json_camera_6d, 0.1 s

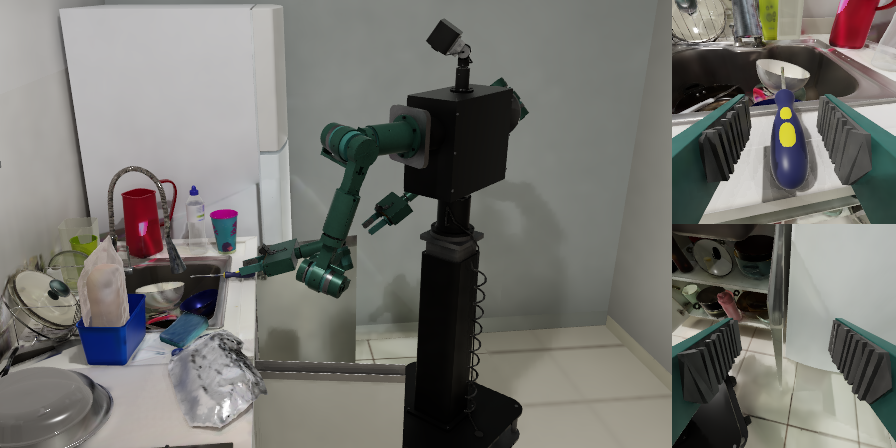R 127 14 2455, -78 62 -4, -31 -33 89, 62. L -277 133 1978, -95 26 16, 6 -35 93, 45. Base. Head 26 56. Camera 849, 0 -94 -34
{"right": {"position": [0.127, 0.014, 2.455], "rotation": [-0.543, -0.708, -0.451, -0.306, -0.334, 0.892], "gripper": 0.062}, "left": {"position": [-0.277, 0.133, 1.978], "rotation": [-0.300, -0.900, -0.317, 0.062, -0.350, 0.935], "gripper": 0.045}, "base": [0.000, 0.000, 0.000], "head": [0.451, 0.978]}

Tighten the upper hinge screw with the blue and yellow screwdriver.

{"right": {"position": [0.127, 0.014, 2.455], "rotation": [-0.543, -0.709, -0.451, -0.306, -0.333, 0.892], "gripper": 0.061}, "left": {"position": [-0.275, 0.136, 1.977], "rotation": [-0.130, -0.934, -0.334, 0.063, -0.344, 0.937], "gripper": 0.045}, "base": [0.000, 0.000, 0.000], "head": [0.449, 0.978]}
